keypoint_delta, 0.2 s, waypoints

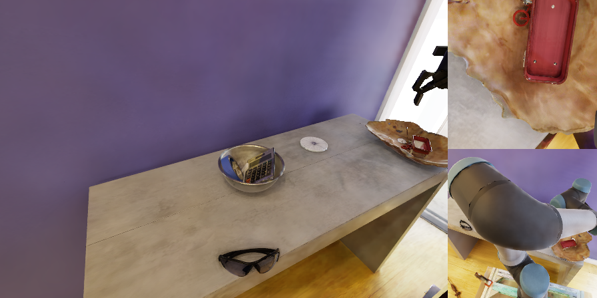R 650 273 632, 1 100 0, 90 -1 -44, 85. Camera 477, -1 56 83, 100 1 0

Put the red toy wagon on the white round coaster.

R530558501502499508493501491
